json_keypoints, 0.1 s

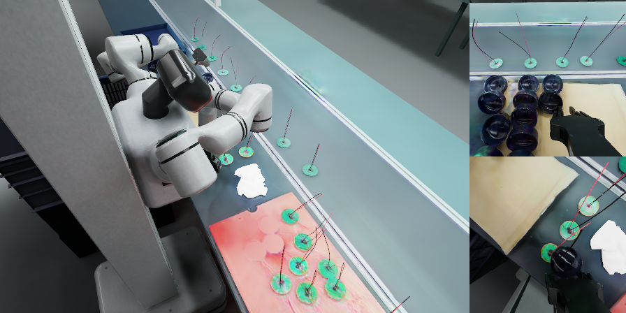R 135 72 46, -8 -2 -100, 64 -77 -4, 62. L 274 435 71, 41 0 -91, 0 -100 0, 25. Camera -69 -610 869, 29 62 -73, 91 -42 0
{"right": {"points": [144.9, 74.9, 165.9, 109.0, 103.8, 47.8, 161.2, 41.2, 44.8]}, "left": {"points": [224.3, 435.5, 180.5, 274.0, 412.9, 71.3, 273.9, 458.0, 71.2]}}

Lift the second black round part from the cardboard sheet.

{"right": {"points": [140.9, 82.6, 165.7, 108.6, 106.9, 47.5, 153.6, 53.4, 44.8]}, "left": {"points": [222.0, 437.4, 174.3, 276.4, 414.5, 67.4, 276.5, 460.2, 67.4]}}
